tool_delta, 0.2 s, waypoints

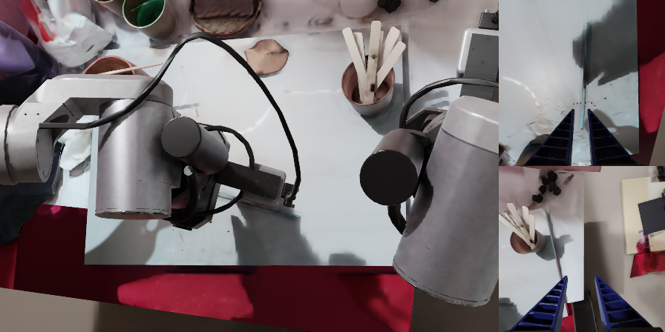R 61 696 156, 9 90 42, 98 0 -21, 39. L -248 800 127, 0 100 0, -25 0 -97, 20. Camera 859, -24 95 18, 97 25 0

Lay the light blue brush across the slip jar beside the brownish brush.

R500500500500501499501 L509504504500500504499
